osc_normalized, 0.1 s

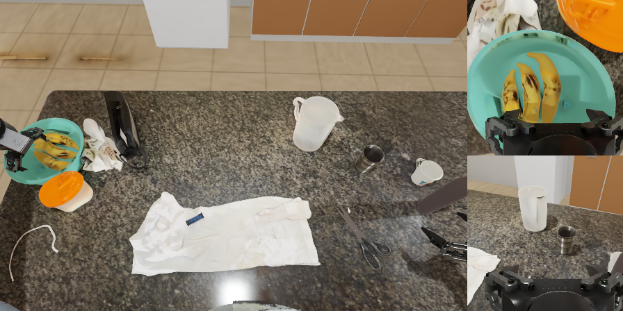R 296 -461 238, 76 29 -58, 35 -94 -1, 103. L 547 681 100, 23 19 -95, -92 36 -16, 103. Camera 109 31 889, 49 0 -87, 0 -100 0

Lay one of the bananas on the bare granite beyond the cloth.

[0.000, 0.000, 0.000, 0.000, 0.000, 0.000, -1.00, 0.004, -0.003, -0.030, 0.000, 0.000, 0.000, -0.23]
